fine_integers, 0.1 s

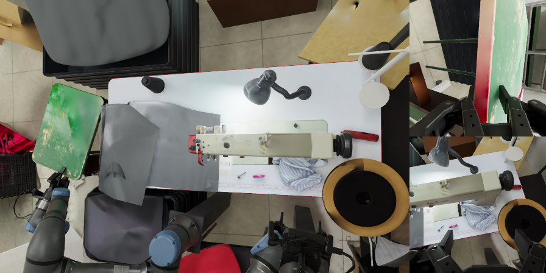R 265 -187 415, 46 1 -89, -3 -100 -3, 88. L 153 951 -14, 86 -3 -50, 50 -1 86, 38. Camera 464 -140 1218, -3 29 -96, 13 -95 -29
26479,-18711,41532,-30310,517,-7424,8758,15307,95143,-1393,16071,15553,8903,3814

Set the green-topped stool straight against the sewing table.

26479,-18711,41536,-30310,517,-7424,8760,14739,93918,-1009,15798,15936,9144,0
